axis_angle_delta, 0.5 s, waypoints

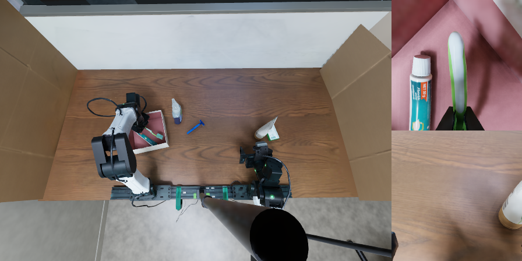R 204 -239 125, 86 10 -50, 13 -99 3, 92. L 342 319 63, 8 12 -99, 87 -49 1, 8. Camera 28 31 907, 32 0 -95, -1 -100 0

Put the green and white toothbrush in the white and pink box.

right position: 0.0 0.0 0.0
left position: 0.3 0.2 -2.1; rotation: 0.73 0.20 -0.66 1.7; gripper: 0.0
